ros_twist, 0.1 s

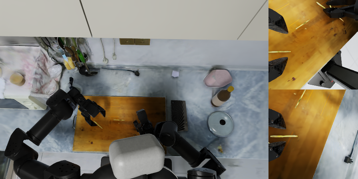R 363 -16 44, 53 23 -82, 41 -91 1, 31. L 336 215 110, -29 -37 -88, -78 63 0, 60. Camera 62 -10 1304, 37 2 -93, 3 -100 -1

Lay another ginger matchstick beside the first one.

right_twist: {linear: {x: 0.020, y: 0.006, z: -0.017}, angular: {x: 0.00, y: 0.00, z: 0.00}}
right_gripper: {position: 0.024}
left_twist: {linear: {x: 0.000, y: 0.000, z: 0.000}, angular: {x: 0.00, y: 0.00, z: 0.00}}
left_gripper: {position: 0.060}
